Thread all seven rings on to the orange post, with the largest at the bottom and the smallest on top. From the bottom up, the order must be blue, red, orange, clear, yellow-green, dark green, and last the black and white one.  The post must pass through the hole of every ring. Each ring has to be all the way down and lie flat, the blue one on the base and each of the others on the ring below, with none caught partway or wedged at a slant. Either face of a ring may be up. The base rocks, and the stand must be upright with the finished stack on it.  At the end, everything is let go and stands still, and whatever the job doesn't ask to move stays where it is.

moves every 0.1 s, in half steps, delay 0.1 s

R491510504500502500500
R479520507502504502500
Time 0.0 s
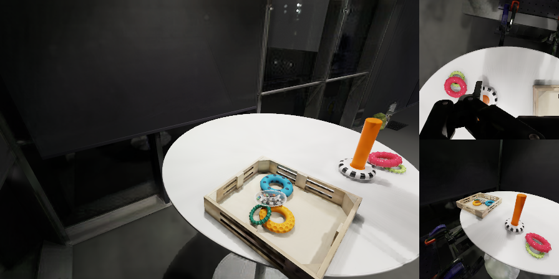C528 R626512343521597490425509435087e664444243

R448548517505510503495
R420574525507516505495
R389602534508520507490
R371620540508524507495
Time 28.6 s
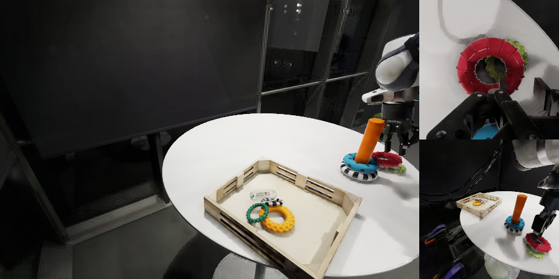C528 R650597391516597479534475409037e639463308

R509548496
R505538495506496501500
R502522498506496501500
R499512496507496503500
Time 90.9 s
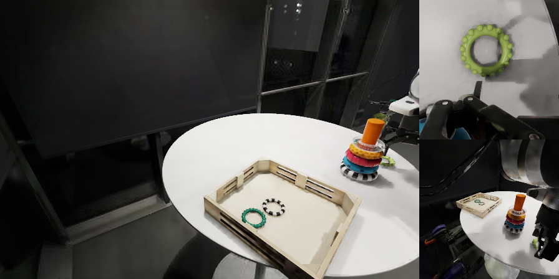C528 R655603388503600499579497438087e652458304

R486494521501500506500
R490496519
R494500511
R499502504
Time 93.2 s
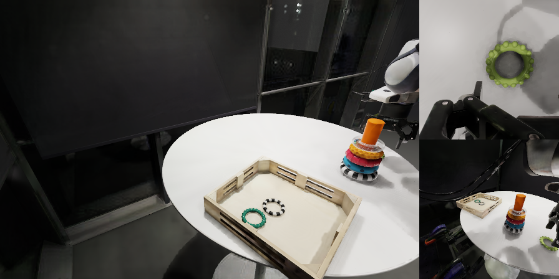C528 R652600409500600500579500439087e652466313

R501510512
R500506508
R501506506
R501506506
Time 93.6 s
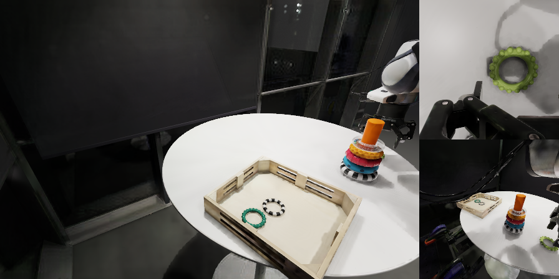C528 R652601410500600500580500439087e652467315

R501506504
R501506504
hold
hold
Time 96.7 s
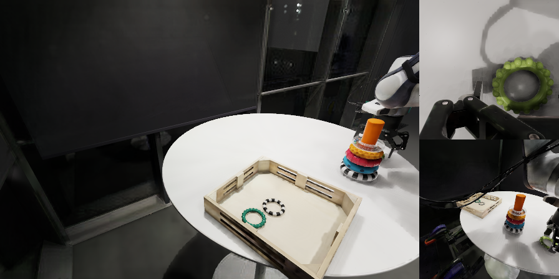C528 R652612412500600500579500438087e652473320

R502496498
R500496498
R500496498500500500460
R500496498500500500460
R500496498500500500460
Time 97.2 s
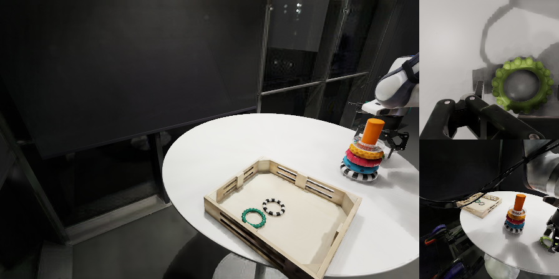C528 R652612412500600500579500438080e652473320

R500496498500500500470
R500496498500500500479
R500498498500500500480
R500498498500500500480
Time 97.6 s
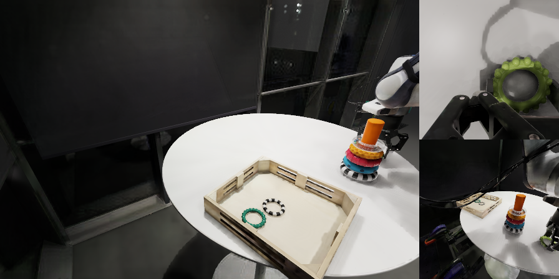C528 R652612412500600500579500438065e652473320

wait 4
R500488500
R500474500
R500438500
R500408498
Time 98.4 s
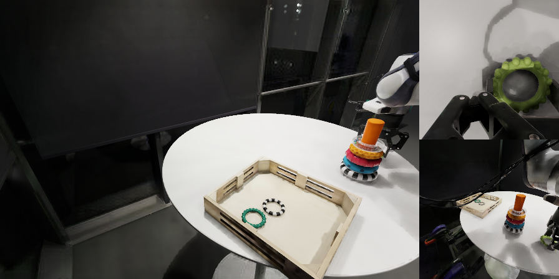C528 R652610412500600501579501438065e652471318

R498368492
R499340486
R493324477
R487320468
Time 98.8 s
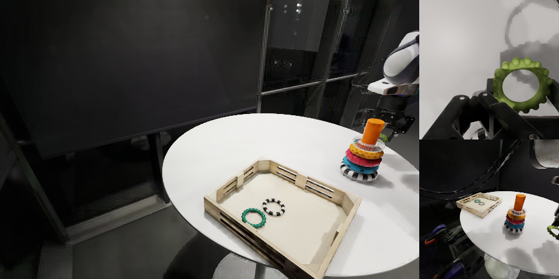C528 R651592413499600502579502438065e653464311

R462340447495500497490
R442360429495500495490
R412398404494500493490
R394424388494500493490
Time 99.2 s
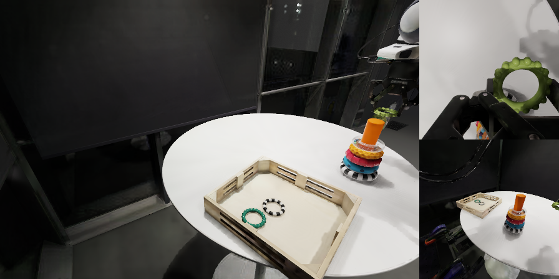C528 R644567408497600502579504439065e653454298

R391448384494502493490
R400462388497502495490
R427478407497502495490
R447488425497502495490
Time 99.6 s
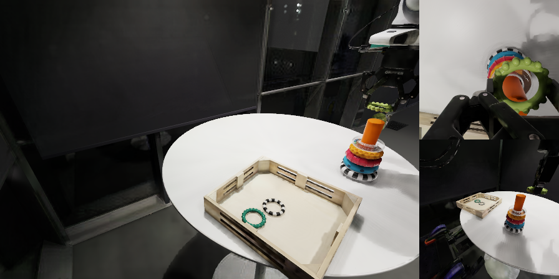C528 R625558393497600501579503439065e650448285

R475510450498502492490
R492528471499502494490
R504536489499502494490
R508538500
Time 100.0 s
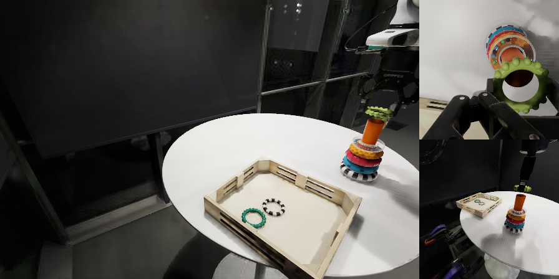C528 R618559384498600499579501439065e650446279

R508526509
R505516513
R505508515
R506506517
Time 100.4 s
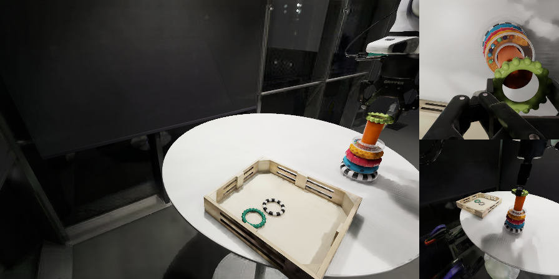C528 R619562383498600499579501439065e650446280

R506506517
R506506517
R503506516
R503504514
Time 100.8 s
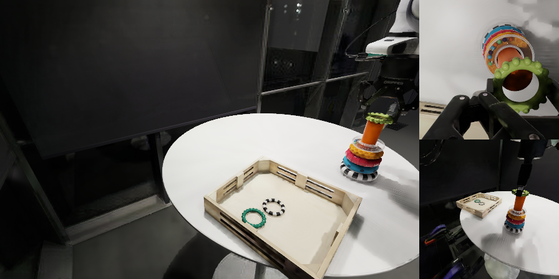C528 R619563383499600499579500439065e650446280

R501500512
R498498509
R497496505
hold
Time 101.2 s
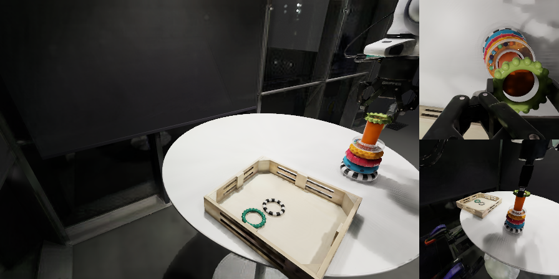C528 R619563385500600500579500438065e649447281

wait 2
R503500495
R503500495
R501500496
R501500496
R501500496
R501500496
hold
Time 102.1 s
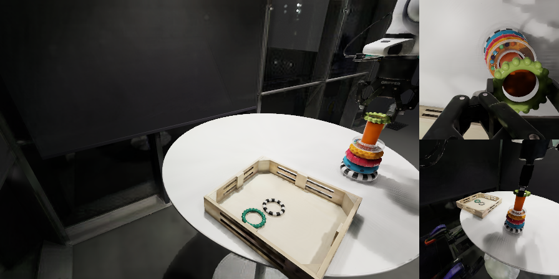C528 R619563385500600500579500438065e649447281

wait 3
R500508500
R500516500
R500524502
R500530502
R499524504
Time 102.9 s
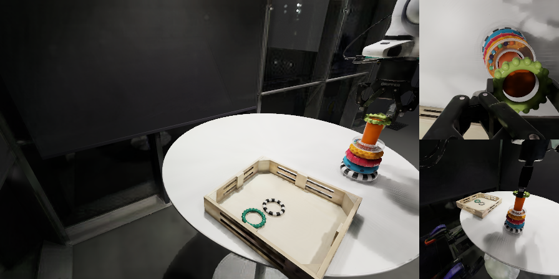C528 R619565385500600499579499438065e649447282

R499518506
R499512506
R498508509
R498506509
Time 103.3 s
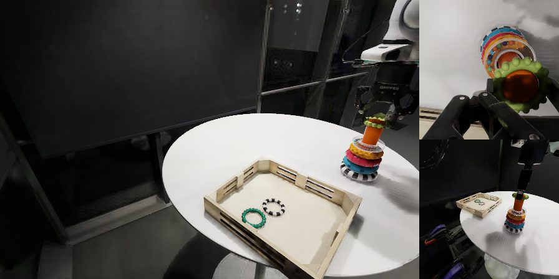C528 R619566384500600498579498438065e649447283

R499506506
R500506502
hold
hold
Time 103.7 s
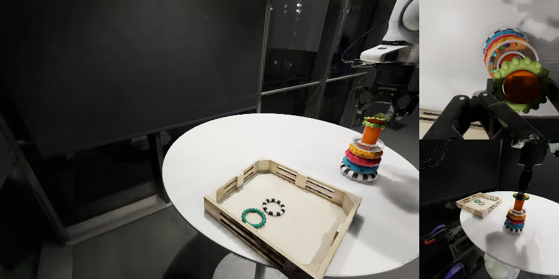C528 R619567386500600499579500438065e649448284

hold
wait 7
R502508498
R502520498
R502538498
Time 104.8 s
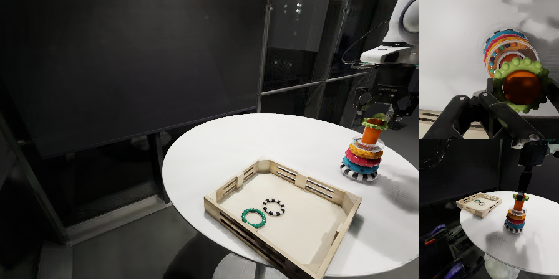C528 R619568385500600500579500438065e649448284

R500552500
R500560502
R498562502
R498552502
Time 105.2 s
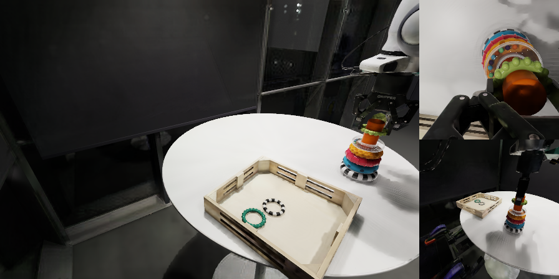C528 R620574385500600500579500438065e648448286

R498542502
R499526504
R499516504
R499508504500502500517
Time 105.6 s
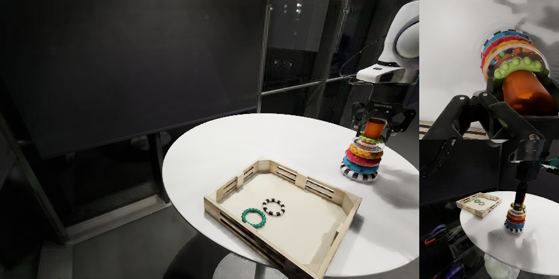C528 R620579385500600500579500439065e648450289

R498506502500502500517
R498506502500502500517
R498506502500502500510
R498506502
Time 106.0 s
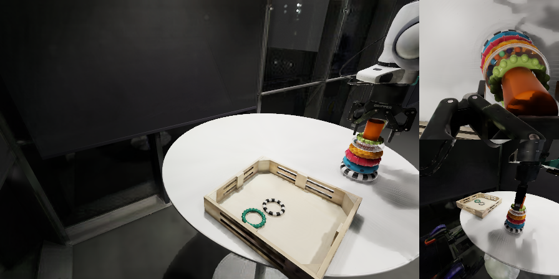C528 R620579385500600500579500438081e647450289

R498504502
hold
hold
hold
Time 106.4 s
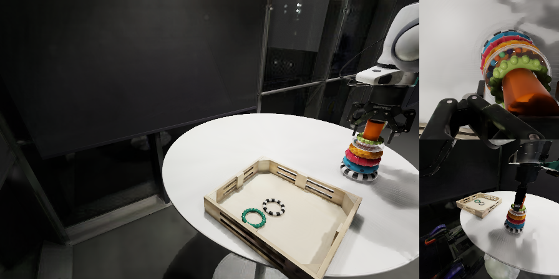C528 R619580385500600500578500438082e647450289

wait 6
R500484502
R500470500
R500434500
R501402494
R499392486
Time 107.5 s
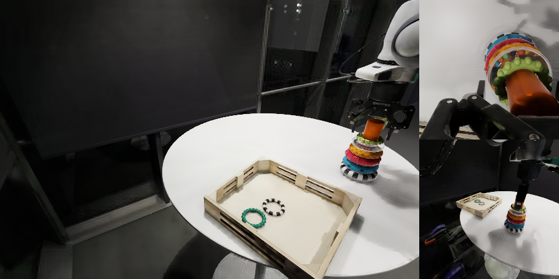C528 R619576387500600501578501438082e648449288

R494394481
R472432467
R450470458
R411514439494498499500
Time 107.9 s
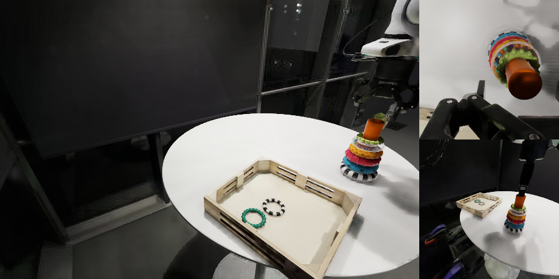C528 R617563387500600503578502438082e649447282

R386542426494498499500
R365562414493500497500
R355570414
R354576419
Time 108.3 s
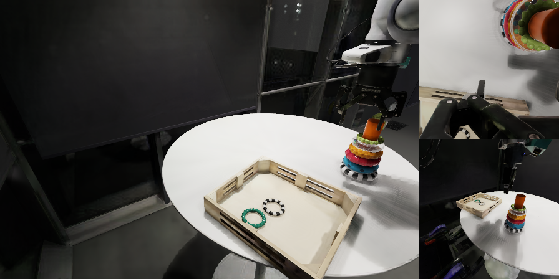C528 R599567377500600500579500438082e645447281

R355576423
R355576427
R356574429
R354574431
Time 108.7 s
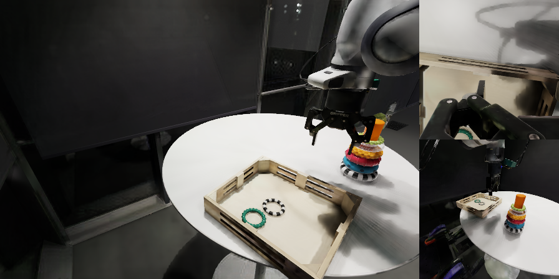C528 R576578364501600500579499438082e638450285

R349572436498500500500
R346572439
R344574441
R349572444496502499500
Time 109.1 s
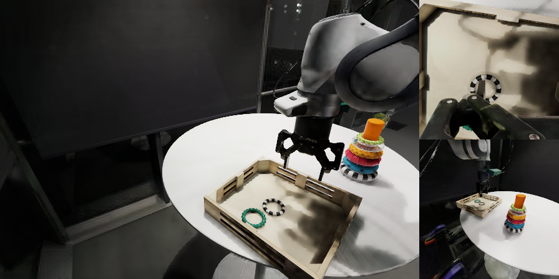C528 R553588352501600500579499439082e628455290

R352570448
R372562458
R391554466
R424540479
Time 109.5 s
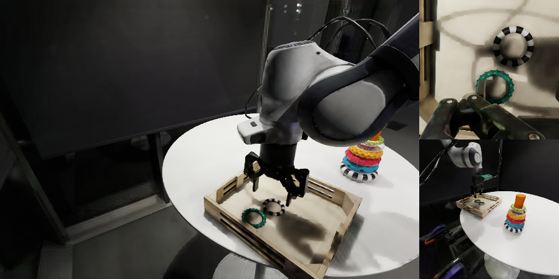C528 R532597342501600499579499438082e616463294

R447526491
R472514502
R489504506
R499500504
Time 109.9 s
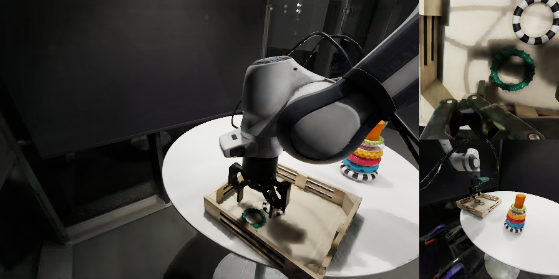C528 R524601340500600499579499438082e610468296

R503498503
R504500501
R504500501
R504500501
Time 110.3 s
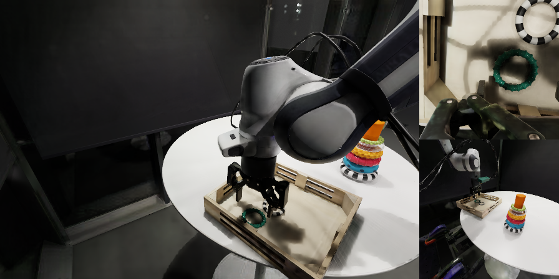C528 R523601340500600499578499438082e610469296

hold
hold
hold
hold
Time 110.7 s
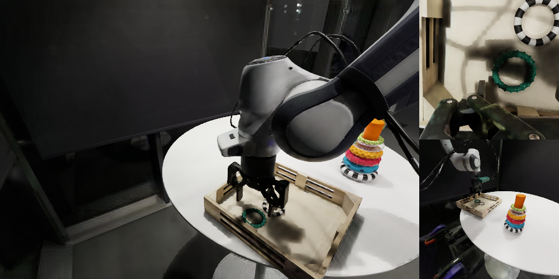C528 R524601340501600498578498438082e610469296

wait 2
R498508500502500502500
R495518503
R495532503
R491542504503500503500
R491542506503500505500
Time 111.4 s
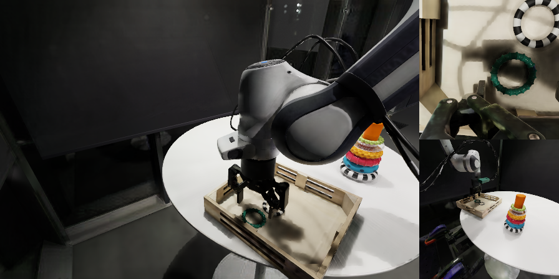C528 R524604340503600498578497438082e609470297

R489540506503500505500
R491530506503500505500
R493522506505500505500
R493514504505500505500
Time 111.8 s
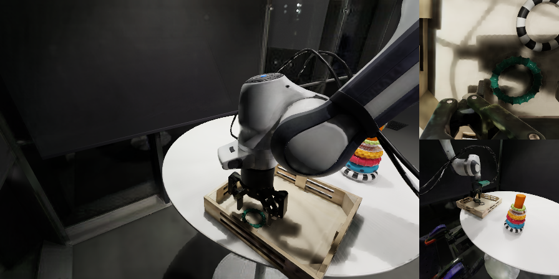C528 R524609340502600498578497438082e607473298

R495512503505500505500
R494508501
R495506503
R495504503
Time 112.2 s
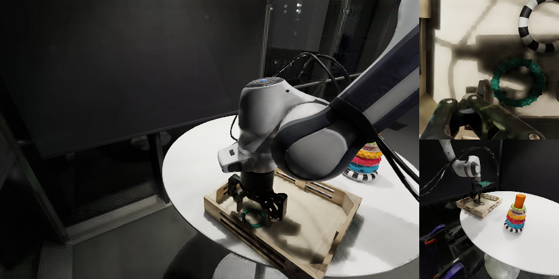C528 R524611340502600498579497438082e607474299

R495502503
R495502503
R495502503
hold
hold
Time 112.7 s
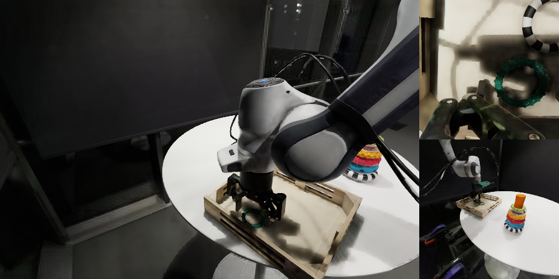C528 R523611341501600500579499438082e607474299

R503502497
R505500497
R505498497
R504496499
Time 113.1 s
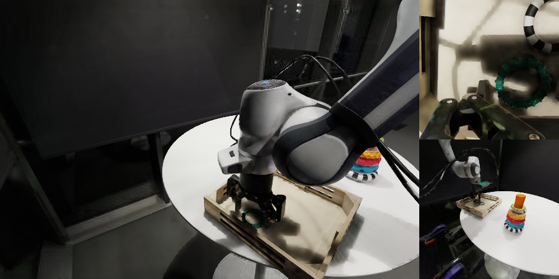C528 R523612341500600500579500438082e606474298

R504496499
R502494500
R502494500
R502494500500500500460
R502496500500500500460
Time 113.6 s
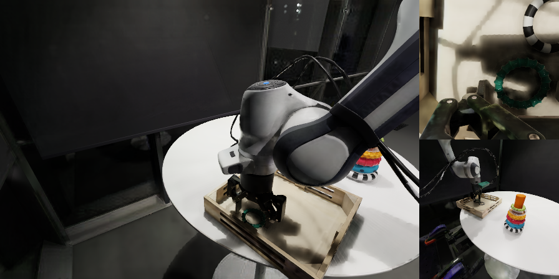C528 R523612341500600500579500438080e606474298

R504496499498500500462
R503498497498500498472
R502500498498500498478
R502500500498500498478
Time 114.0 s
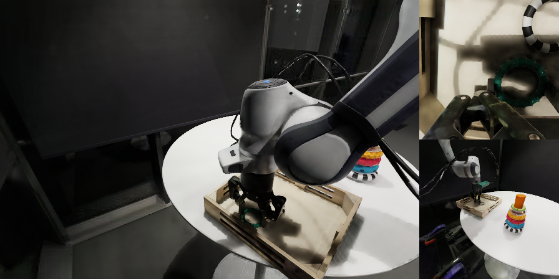C528 R523611341500600501579500438063e607473298

R502500500498500498478
hold
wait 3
R497486497
R495472497
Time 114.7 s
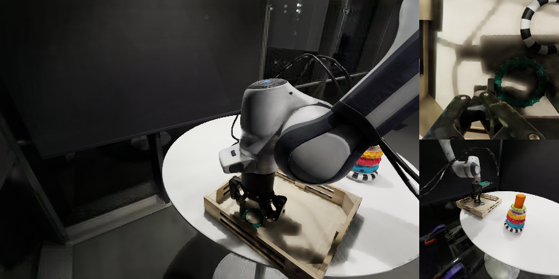C528 R524611341501600500578500438063e607473298

R502440502
R508416507
R541408522
R575412533
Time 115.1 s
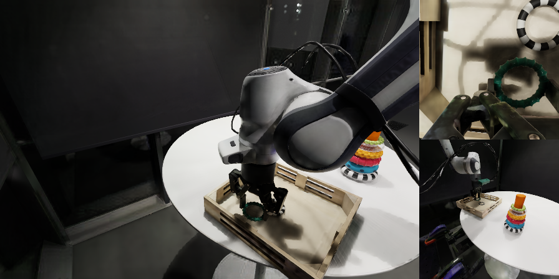C528 R524604341501600500578499437063e610470297

R616418545
R644420553
R657420556
R661420556
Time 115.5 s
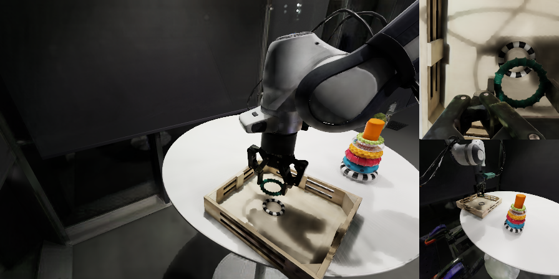C528 R539591350501600499578499437063e620461294

R660420552
R658422550
R656424551
R657428554
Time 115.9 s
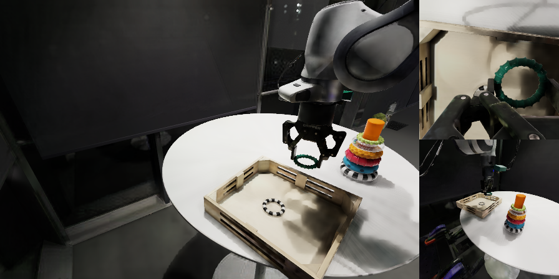C528 R563580361501600499578498437063e633453289

R655430557
R654430559
R652430560
R650430560
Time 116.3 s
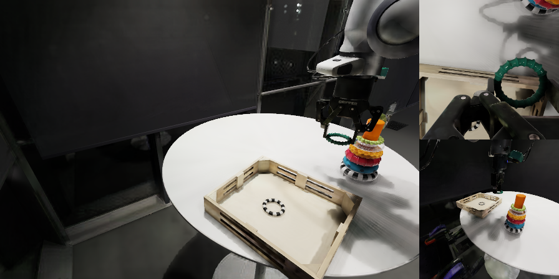C528 R588569372501600499578498437063e642448282

R637436557
R624442555
R598456547
R575466543503496503490
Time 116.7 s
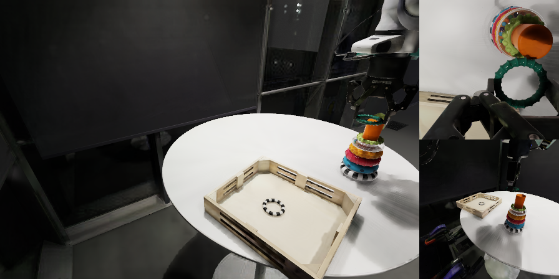C528 R611560380501600499578498437063e648446278

R544494532
R523518522
R507532515
R499540515
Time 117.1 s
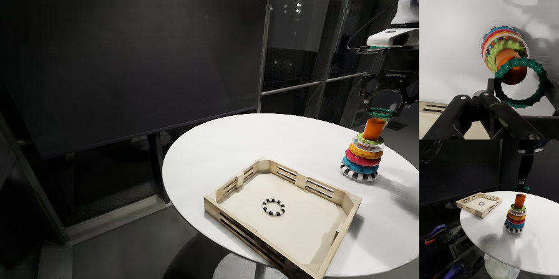C528 R619558383501600500578499437063e650446278

R495534515
R496524519
R496514519
R496508519505498503490
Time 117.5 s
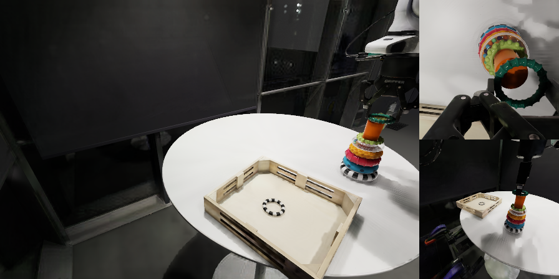C528 R620562382501600498578498438063e650446279

R496506519505498503490
R496506519505498503490
R496508517
R496506511
